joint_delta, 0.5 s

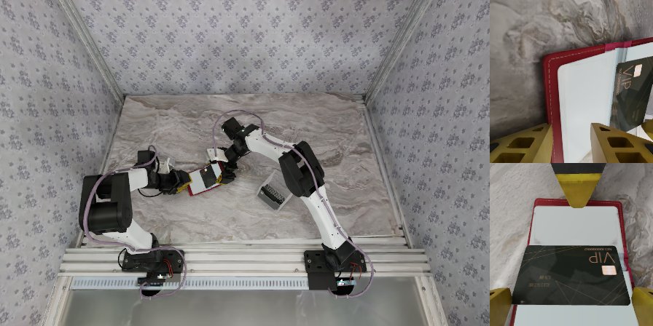R joints 39 138 110 -46 -45 -67, 321 114 43, -30 67 -68, 92 40 -2, 84. L joints 4 92 36 -16 44 -24, 282 217 20, 28 -66 -70, 27 -65 71, 24. Camera -167 -1 955, 50 0 -87, 0 -100 0

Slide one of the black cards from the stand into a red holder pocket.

R502502497517517505497 L498502498496483498499
